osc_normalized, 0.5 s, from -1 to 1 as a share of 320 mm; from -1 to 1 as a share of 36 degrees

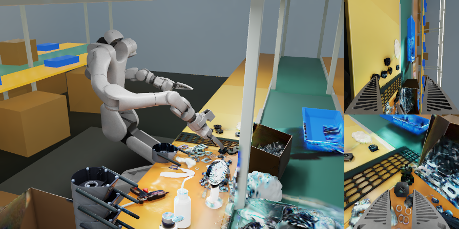R 645 -85 55, 49 46 -74, 73 -68 6, 59. L 362 263 192, 93 1 -38, 38 -1 93, 119. Camera 955 -1670 813, -32 88 -34, 94 34 0

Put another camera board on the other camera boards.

[0.048, 0.043, -0.076, 0.027, -0.013, 0.000, 0.00, 0.000, 0.000, 0.000, 0.000, 0.000, 0.000, -0.98]
